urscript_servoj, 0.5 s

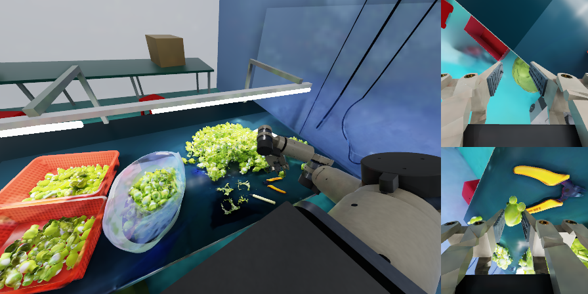R joints 151 -58 34 93 54 -135 88, 330 -588 76, -28 -44 -85, 61 61 -51, 25. L joints -106 -34 75 -108 -45 117 -31, 364 783 168, 12 23 -96, 53 -84 -14, 42. Base. Head -31 43. Camera 113 -30 678, 61 -42 -67, -53 -85 5
servoj([2.6392, -1.0179, 0.5945, 1.6174, 0.9456, -2.3480, 1.5398]) # right
rq_move(171) # right
servoj([-1.8567, -0.5963, 1.3042, -1.8847, -0.7885, 2.0381, -0.5426]) # left
rq_move(112) # left
set_base([0.000, 0.000, 0.0000])
set_head([-0.5493, 0.7499])

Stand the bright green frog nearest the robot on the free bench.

servoj([2.7172, -0.8912, 0.4611, 1.4371, 1.1223, -2.2983, 0.8062]) # right
rq_move(190) # right
rq_move(110) # left
set_base([0.000, 0.000, 0.0002])
